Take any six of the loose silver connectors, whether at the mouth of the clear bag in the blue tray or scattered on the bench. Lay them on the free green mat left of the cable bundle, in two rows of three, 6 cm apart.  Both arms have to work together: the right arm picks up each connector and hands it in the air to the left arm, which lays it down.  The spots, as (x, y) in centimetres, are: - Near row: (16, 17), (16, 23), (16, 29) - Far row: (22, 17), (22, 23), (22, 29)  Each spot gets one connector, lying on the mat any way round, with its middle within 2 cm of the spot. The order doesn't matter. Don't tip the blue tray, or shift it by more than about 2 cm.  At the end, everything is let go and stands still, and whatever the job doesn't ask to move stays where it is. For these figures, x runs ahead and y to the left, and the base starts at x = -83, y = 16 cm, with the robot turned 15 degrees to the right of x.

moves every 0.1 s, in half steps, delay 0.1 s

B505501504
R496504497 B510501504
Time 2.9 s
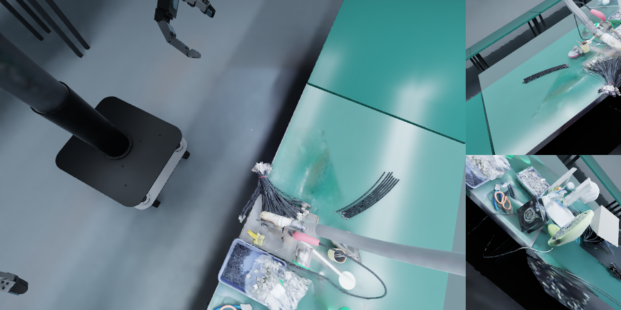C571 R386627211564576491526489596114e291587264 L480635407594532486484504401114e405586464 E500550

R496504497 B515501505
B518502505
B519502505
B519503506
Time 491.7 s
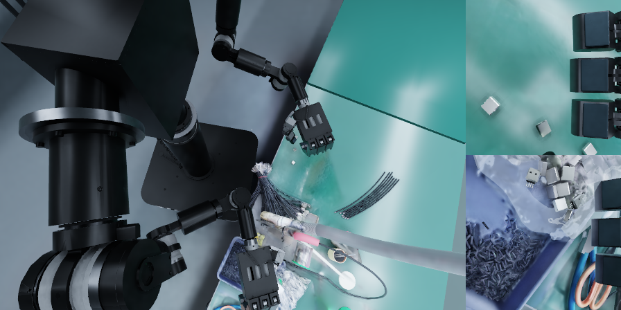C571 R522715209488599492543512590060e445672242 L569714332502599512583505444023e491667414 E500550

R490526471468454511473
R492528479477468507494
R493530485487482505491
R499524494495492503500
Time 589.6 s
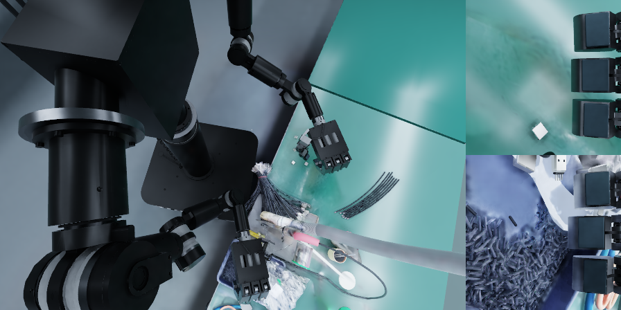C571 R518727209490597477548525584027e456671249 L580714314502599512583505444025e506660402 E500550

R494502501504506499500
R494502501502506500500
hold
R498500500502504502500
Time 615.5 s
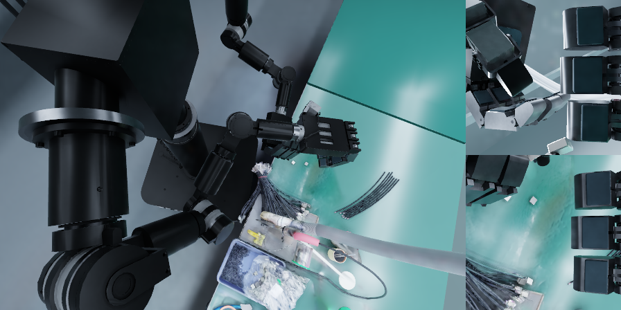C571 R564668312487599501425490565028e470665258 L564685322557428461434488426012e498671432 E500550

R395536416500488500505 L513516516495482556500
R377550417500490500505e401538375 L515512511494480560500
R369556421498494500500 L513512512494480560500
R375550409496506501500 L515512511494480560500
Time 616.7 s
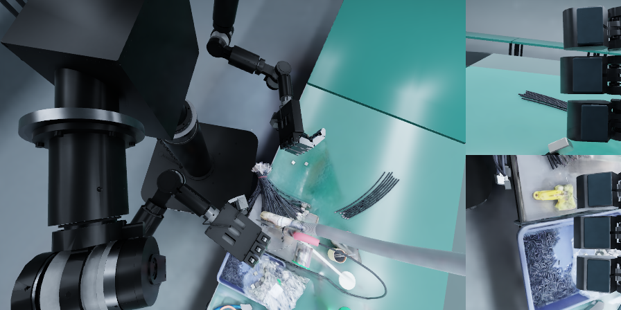C571 R508691248490599509482490598032e423669226 L575697329588547502530447420012e487668419 E500550

R499546398496560503511 L521542494494480560500
R527546415495556503525 L523542493496480560500
R548544425493552506525 L523542495496480560500
R558542428493550504530 L523542495496478560500
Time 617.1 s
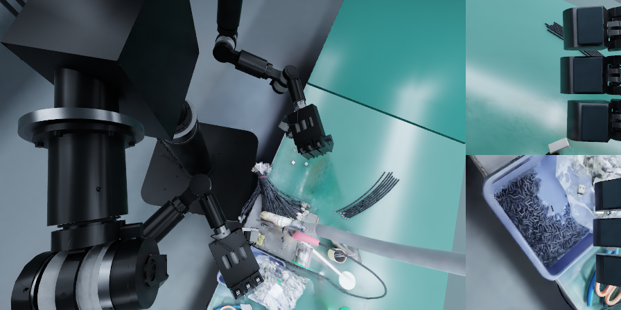C571 R509702226492599509527494596063e431671234 L579708327555583511563468429012e493666410 E500550

R558544428493548504523 L525542495496478560500
R546534445495538503518 L523542495495482554500
R534524460496528503511 L522542495496484548500
R518512480498514502500 L511546496498490529500
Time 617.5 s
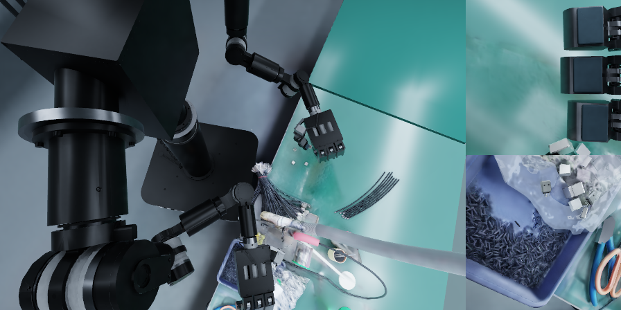C571 R520710213491599507555499583100e451672241 L583718326511599513580499441012e504662405 E500550

R505502495 L507546494500496508500
L499542494
L499534494
L502522498
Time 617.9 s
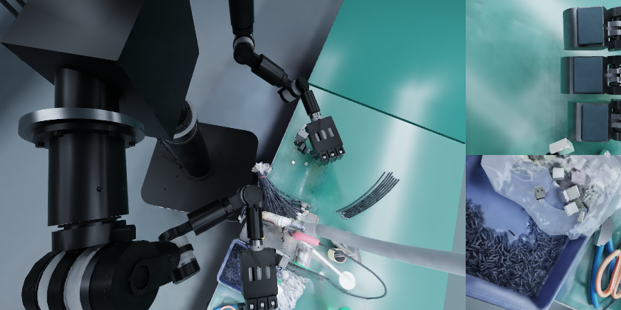C571 R522711212491599507558500581101e455672242 L583728325503599513582506443012e511660403 E500550

L500512500
L500506500
hold
L500496500500500500512
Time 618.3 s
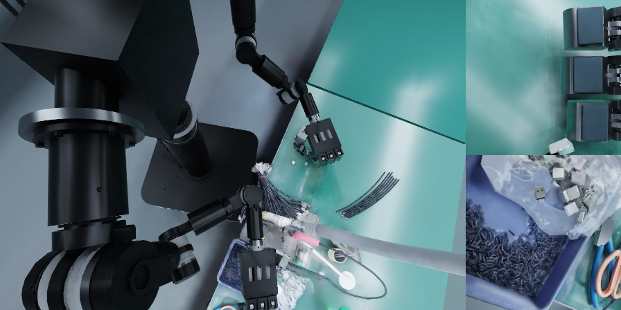C571 R522711212491599507558500581101e455672242 L583731325502599513582506443012e512659403 E500550

L502492502500500500512
L500484502
L500478502
L498458509
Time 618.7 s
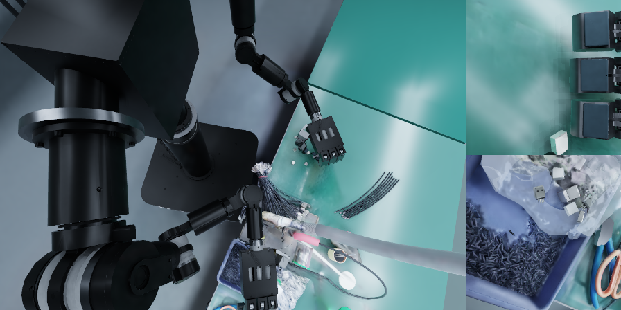C571 R522711212491599507558500581101e455672242 L584728326502599513583506444023e511660404 E500550

L495438515
L495446515e475514519
L499458513e486512519
L499480506
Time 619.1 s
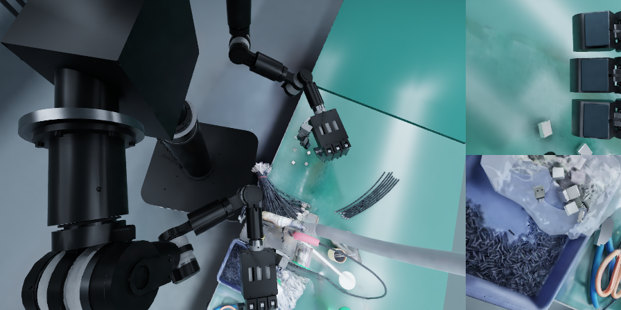C571 R522711212491599507559500581101e455672242 L583716328502599512582506443023e506662405 E500550

hold
hold
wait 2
R501498494492492502500
R503498487485484505500
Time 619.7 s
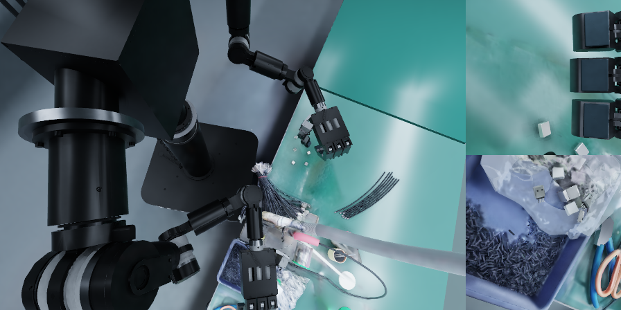C571 R522711211491599505557502582101e454672241 L584714328502599512582505444023e505663406 E500550

R505498476474472512505
R506496468466462515505
R507496464464460516500
R507496464462460516500
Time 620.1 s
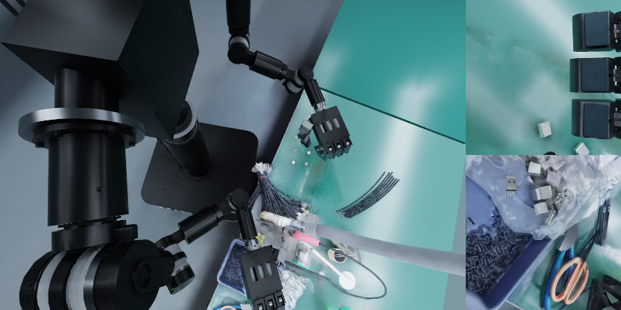C571 R524710205484596479533526591105e448672232 L584714328502599512582505444023e505663406 E500550

R507496464462460516506
R507496464462460516506
R505496464464460516500
R505496466466462515500
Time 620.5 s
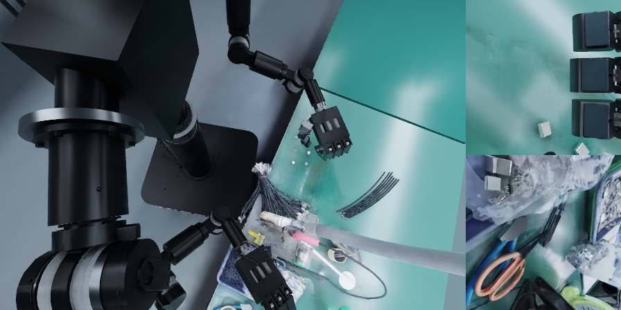C571 R525710199483586452505550587110e441672220 L584714328502599512582505444023e505663406 E500550

R503508477476474511500
R501520487487486505500
R501520494494494501500
R500516498
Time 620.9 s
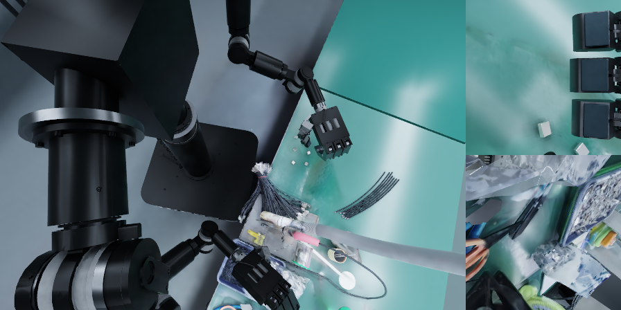C571 R525712194487576436488562577109e438669211 L584714328502599512582505444023e505663406 E500550

R500508502
hold
hold
hold
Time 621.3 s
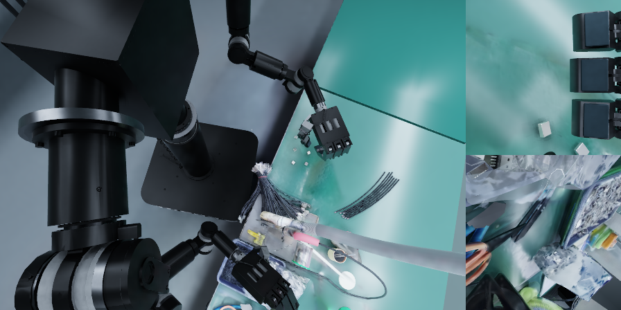C571 R525714194487576436487563577109e438670212 L584714328502599512582505444023e505663406 E500550

R500502498
R500504498500500502500
hold
R502502500
R500504500
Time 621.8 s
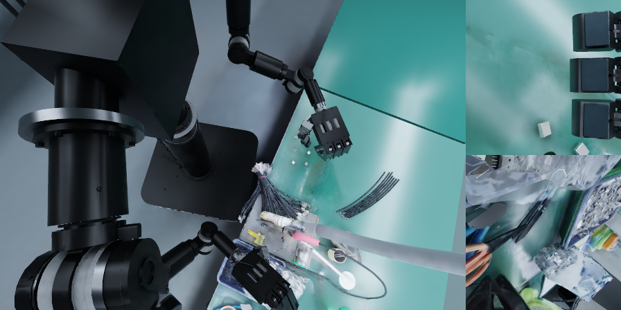C571 R525714194487576436487563577109e438670212 L584714328502599512582505444023e505663406 E500550

R500504500
R500504500
hold
R500502500
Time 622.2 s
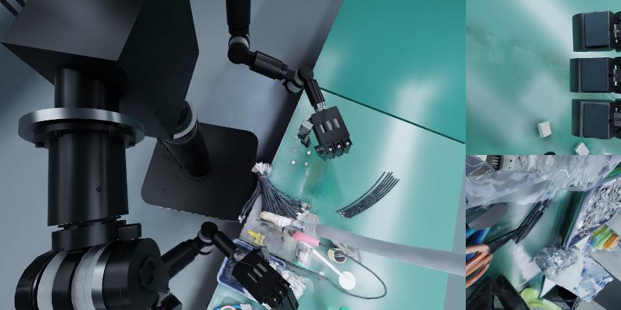C571 R525715194487576436487563577109e439670212 L584714328502599512582505444023e505663406 E500550

R500500500
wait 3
R500502502
R499502504
R499502504
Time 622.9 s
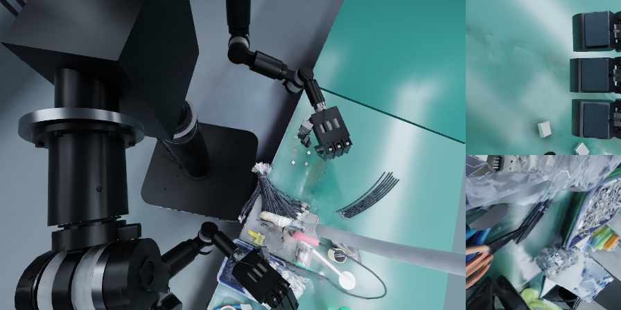C571 R525715194487576436487563577109e439670212 L584714328502599512582505444023e505663406 E500550

hold
R500502502
hold
R500502502500498500500
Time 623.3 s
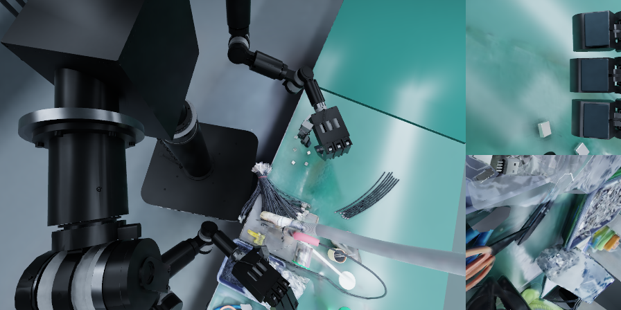C571 R525716195487576436487563577109e439670213 L584714328502599512582505444023e505663406 E500550

R501502504500494500500
R503502505500492500500
R503500504500492500500
R502502502
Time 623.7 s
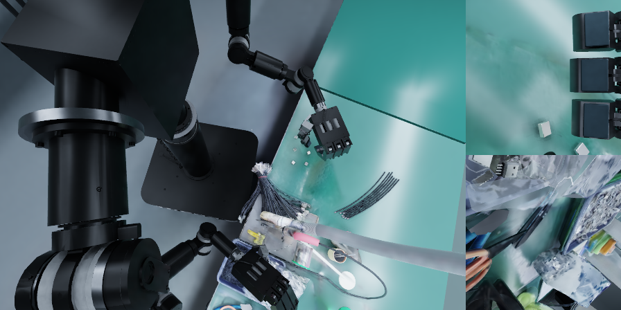C571 R526716195489575435484563576109e438670212 L584714328502599512582505444023e505663406 E500550

R503502504500494500500
R503502505500492500500
R503502504500492500500
R503502504500492500500
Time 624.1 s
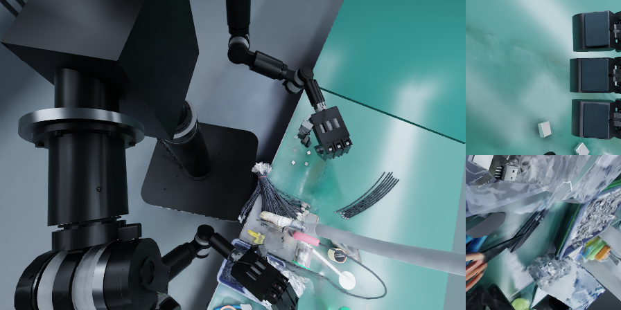C571 R526716196493575435480563575109e437669210 L584714328502599512582505444023e505663406 E500550

hold
R501500504500496500500
R501502504500494500500
R501502504500492500500
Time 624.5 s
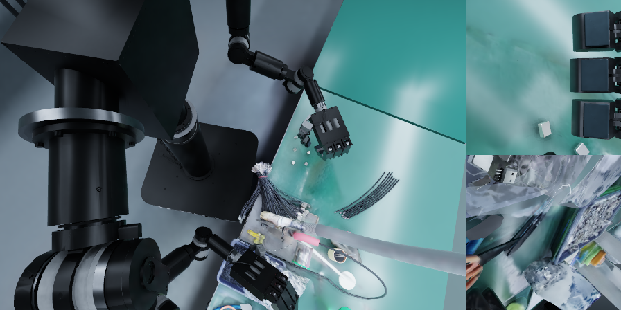C571 R527716197496575434477563574109e437668208 L584714328502599512582505444023e505663406 E500550

R503502505500492500500
R503502505500494500500
hold
R501500504500494500500
